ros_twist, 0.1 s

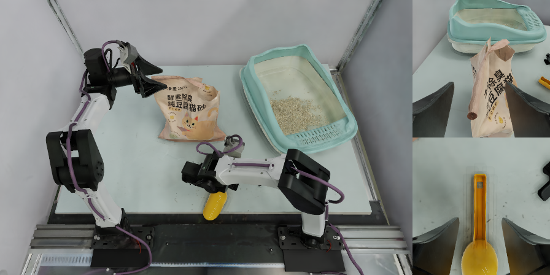R 206 -45 65, 64 -34 -69, -45 -89 3, 58. L 451 177 284, 29 -96 -4, -96 -29 0, 67. Camera -174 5 949, 51 3 -86, 1 -100 -3

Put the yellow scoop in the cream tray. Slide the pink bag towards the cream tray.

right_twist: {linear: {x: 0.001, y: 0.003, z: -0.045}, angular: {x: 0.00, y: 0.00, z: 0.00}}
right_gripper: {position: 0.057}
left_twist: {linear: {x: 0.000, y: -0.023, z: -0.051}, angular: {x: 0.00, y: 0.00, z: 0.00}}
left_gripper: {position: 0.066}
